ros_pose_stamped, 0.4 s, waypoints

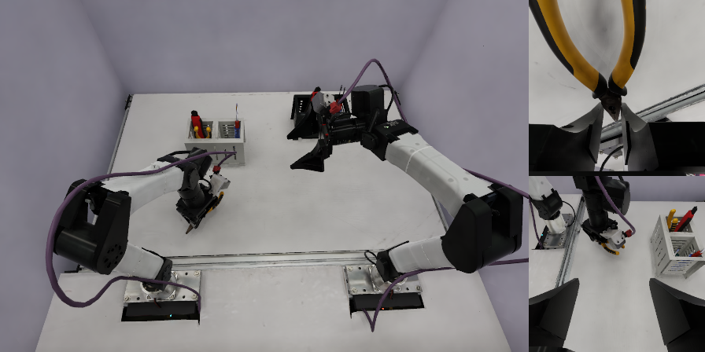R 263 -51 281, -3 98 -19, 100 3 -1, 89. L 177 233 49, 2 -6 -100, -63 -78 4, 20. Camera -172 47 858, 53 -3 -85, -3 -100 2
right_pose: {position: {x: 0.2631, y: -0.0515, z: 0.2808}, orientation: {x: -0.540, y: -0.553, z: -0.440, w: 0.457}}
right_gripper: {position: 0.0885}
left_pose: {position: {x: 0.1770, y: 0.2335, z: 0.0486}, orientation: {x: 0.942, y: -0.333, z: 0.021, w: 0.027}}
left_gripper: {position: 0.0204}

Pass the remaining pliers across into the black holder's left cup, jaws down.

right_pose: {position: {x: 0.2631, y: -0.0515, z: 0.2810}, orientation: {x: -0.540, y: -0.553, z: -0.440, w: 0.457}}
right_gripper: {position: 0.0889}
left_pose: {position: {x: 0.1972, y: 0.1895, z: 0.1084}, orientation: {x: 0.883, y: -0.419, z: 0.145, w: 0.151}}
left_gripper: {position: 0.0000}
